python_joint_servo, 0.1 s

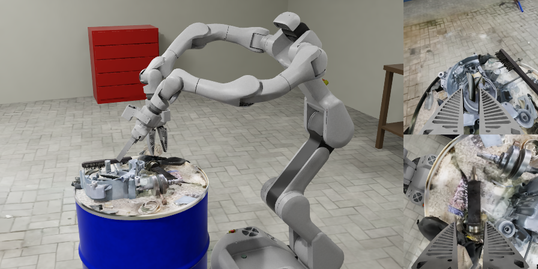R joints 53 -25 -130 -72 38 -11 60, 568 -126 110, -4 11 -99, 93 36 0, 61. L joints -15 9 50 -58 -62 66 21, 758 3 162, 55 -19 -81, -42 -90 -7, 33. Camera 1021 1686 865, -32 -88 -34, -94 34 0
right.servo_j([0.931, -0.434, -2.277, -1.258, 0.666, -0.186, 1.041])
right.gripper.move(0.061)
left.servo_j([-0.256, 0.164, 0.870, -1.004, -1.085, 1.156, 0.365])
left.gripper.move(0.033)

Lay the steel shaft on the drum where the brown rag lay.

right.servo_j([0.891, -0.395, -2.266, -1.199, 0.662, -0.160, 1.049])
left.gripper.move(0.034)
